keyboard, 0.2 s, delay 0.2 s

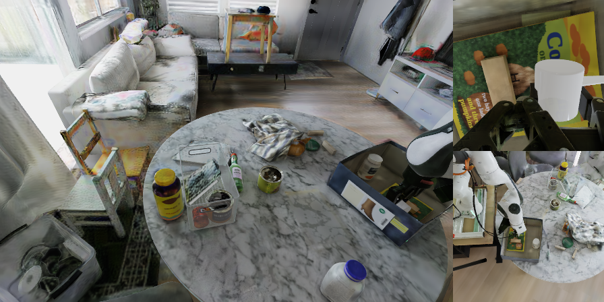R 579 562 441, 1 100 -1, -95 0 -31, 44. Camera 601, 3 63 77, 100 -5 0

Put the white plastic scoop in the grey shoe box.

> z14
